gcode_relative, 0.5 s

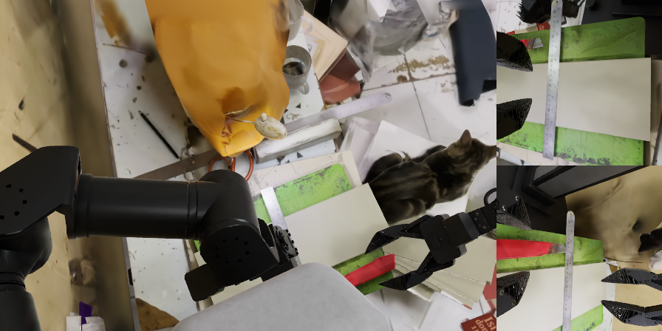R 206 -248 78, -16 80 -57, 98 20 0, 57. L 252 -85 121, 8 -26 -96, 98 20 2, 37. Camera 130 12 1134, 29 -5 -96, -18 -98 0

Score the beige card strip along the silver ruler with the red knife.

T1 G91 G1 X5.8 Y-25.8 Z44.7 A0.0 B0.0 C0.0 S57.4
T2 G91 G1 X0.0 Y0.0 Z0.0 A0.0 B0.0 C0.0 S36.2
